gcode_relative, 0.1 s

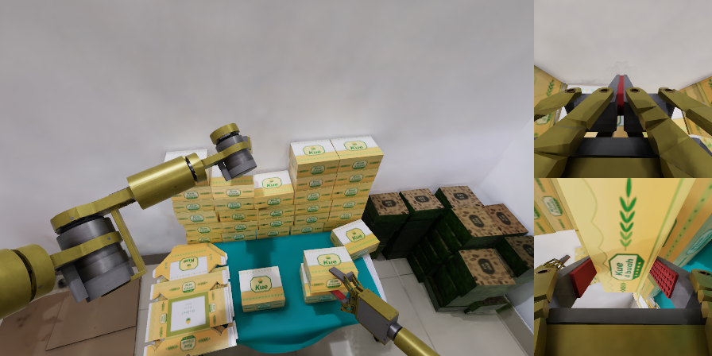R 407 -202 173, 77 54 -33, -36 -5 -93, 66. L 756 94 394, 70 1 -71, 8 -99 7, 0. Base. Camera 62 -2 953, 71 1 -70, 1 -100 0

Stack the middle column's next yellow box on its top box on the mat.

T1 G91 G1 X2.4 Y-0.3 Z-3.1 A0.0 B0.0 C0.0 S64.3
